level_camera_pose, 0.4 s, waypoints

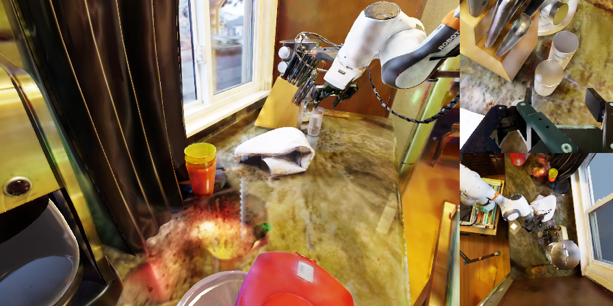R 342 239 802, -2 80 60, 100 -1 5, 66. Camera 376, -1 48 88, 100 1 0
R586560451498580560600499505066

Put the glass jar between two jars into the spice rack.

R583574462496580560600500507066
